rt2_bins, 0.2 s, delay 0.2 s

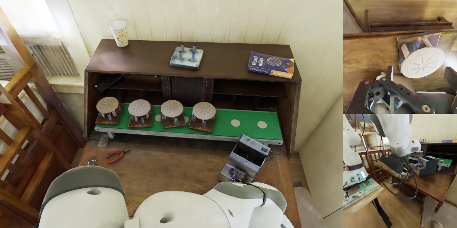R 175 -404 97, 48 14 -87, 11 97 22, 87. Camera -18 -202 947, 64 -1 -77, -6 -100 -4

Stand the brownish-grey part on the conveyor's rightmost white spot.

0 126 131 124 120 118 138 0
